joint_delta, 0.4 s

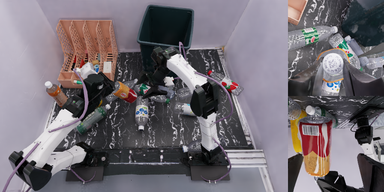R joints 31 122 118 -85 -36 103, 301 21 201, -28 50 -82, -93 -35 11, 88. L joints -32 58 58 -30 -25 -48, 293 178 271, 90 -5 -44, 21 -83 51, 30. Camera -179 4 954, 51 1 -86, 0 -100 -2

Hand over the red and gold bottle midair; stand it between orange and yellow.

R515453511501593463501 L601561564552540617470
